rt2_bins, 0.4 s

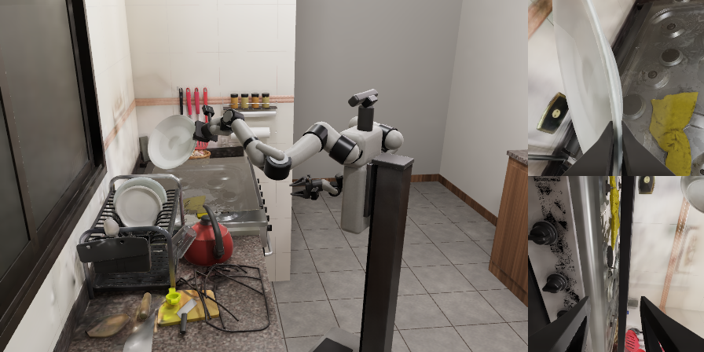R 370 -20 74, 76 63 -15, 10 11 99, 40. L 615 333 353, 87 -11 -48, -32 -86 -39, 4. Base. Camera -734 1657 870, 57 -75 -34, -80 -60 0

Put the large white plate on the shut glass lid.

0 128 128 128 128 128 128 143 131 98 92 161 126 105 255 128 128 128
